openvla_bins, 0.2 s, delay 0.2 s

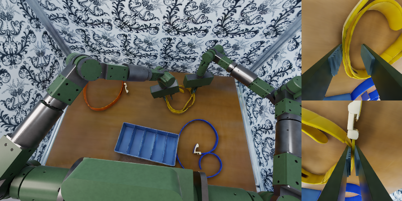R 274 -59 915, 1 52 85, 99 -14 8, 7. L 111 -15 895, 27 42 87, 95 -25 -17, 36. Camera 829, 0 -44 -90

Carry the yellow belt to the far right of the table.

128 125 120 129 127 128 0 123 122 114 127 127 128 102
